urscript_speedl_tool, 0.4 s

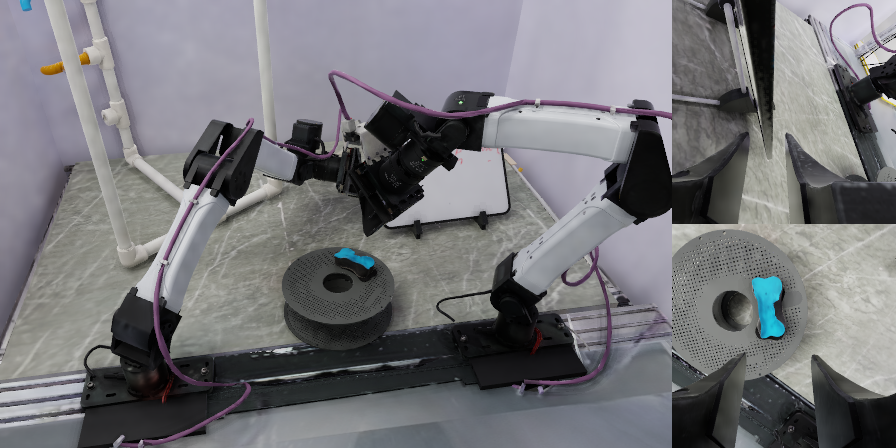R 72 566 763, -46 79 40, 68 2 74, 52. L 91 674 999, 98 10 -17, -7 -63 -77, 29. Camera 752, 0 60 80, 100 0 0

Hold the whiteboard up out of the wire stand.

speedl(in_tool([0.000, 0.000, 0.000, 0.00, 0.00, 0.00]), a=5) # right
rq_move(119) # right
speedl(in_tool([-0.013, 0.022, -0.046, -0.01, -0.01, -0.02]), a=5) # left
rq_move(176) # left
